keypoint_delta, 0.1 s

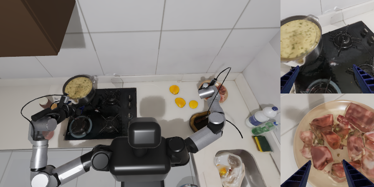R 578 1137 680, 40 74 54, 80 0 -60, 61. L -445 932 459, 26 59 76, 94 2 -34, 103. Camera 1214, -1 86 50, 100 1 0

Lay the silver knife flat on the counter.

R480465468496508494497511481
